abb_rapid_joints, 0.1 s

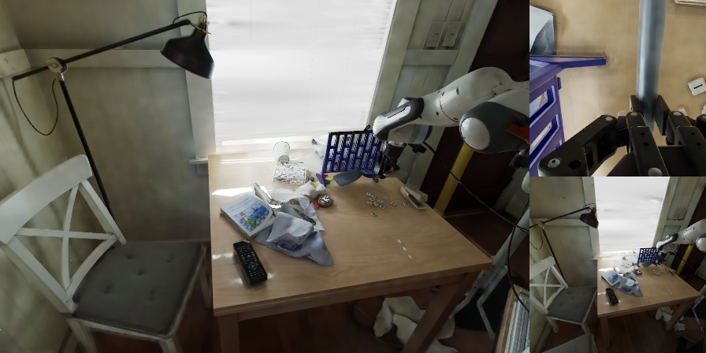R joints -19 53 -27 -80 30 134 -109, 595 -470 79, 10 -6 -99, -81 57 -12, 19. Camera 283 604 671, 58 -62 -53, -71 -70 3
MoveAbsJ [-18.5,52.8,-26.5,-80.0,29.8,133.6,-108.8], vmax, fine, tool0;
g_MoveTo 18.8;

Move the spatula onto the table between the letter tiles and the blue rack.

MoveAbsJ [-19.6,56.8,-25.5,-77.3,30.5,135.9,-109.4], vmax, fine, tool0;
g_MoveTo 0.0;
